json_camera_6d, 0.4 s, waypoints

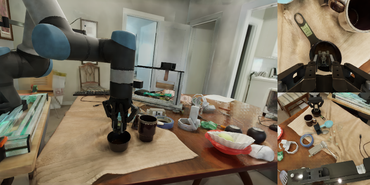R -68 116 475, -9 97 22, 92 16 -36, 23. Camera 302, 9 -97 -22
{"arm": {"position": [-0.068, 0.116, 0.475], "rotation": [0.391, -0.171, 0.904, 0.916, 0.165, -0.365], "gripper": 0.023}}

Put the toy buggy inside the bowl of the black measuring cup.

{"arm": {"position": [-0.067, 0.129, 0.474], "rotation": [0.386, -0.172, 0.906, 0.919, 0.164, -0.360], "gripper": 0.000}}
